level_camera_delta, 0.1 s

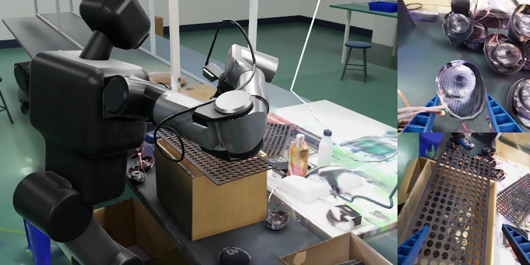R 65 476 1309, -24 71 66, 73 -31 60, 100. L -218 780 1844, 63 61 48, 60 0 -80, 61. Camera 844, 0 38 92, 100 0 0

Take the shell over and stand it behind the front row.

R500500500500500500501 L505520502499500500462
